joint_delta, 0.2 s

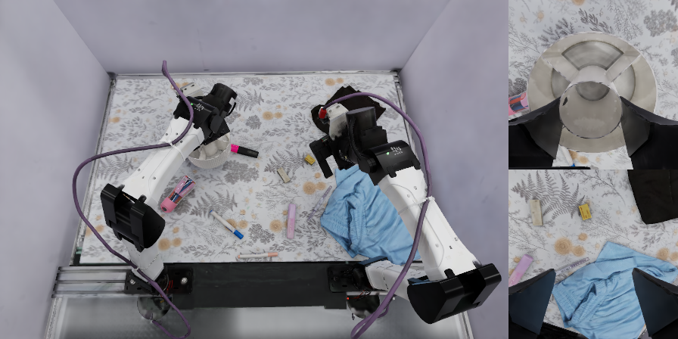R joints 16 80 76 -51 -2 -15, 319 -215 192, 54 18 -82, 49 -86 13, 93. L joints -29 114 110 -70 -31 -56, 400 158 164, 46 34 -82, 54 -84 -4, 62. Camera 4 9 896, 37 0 -93, -1 -100 -1

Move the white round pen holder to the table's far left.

L561527528524529546459
